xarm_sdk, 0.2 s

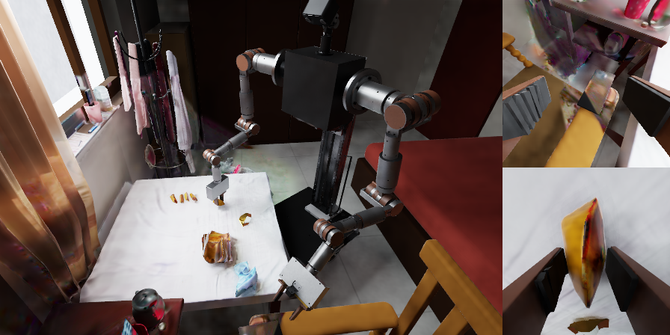R 464 -305 39, 1 1 -100, -96 -29 -1, 38. L 665 458 218, 74 0 -67, 0 -100 0, 72. Base. Camera 1050 778 1111, -50 -66 -56, -80 61 0
right.set_servo_cartesian([463.6, -305.0, 38.8, -179.5, 0.2, -73.4])
right.set_gripper_position(444)
left.set_servo_cartesian([665.3, 458.4, 218.4, -179.9, -47.7, -0.2])
left.set_gripper_position(850)
base.move(0.0, 0.0, 0.0)

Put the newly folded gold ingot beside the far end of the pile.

right.set_servo_cartesian([464.0, -306.0, 49.7, -179.5, 0.2, -73.4])
right.set_gripper_position(404)
left.set_servo_cartesian([665.3, 458.4, 218.5, -179.9, -47.8, -0.2])
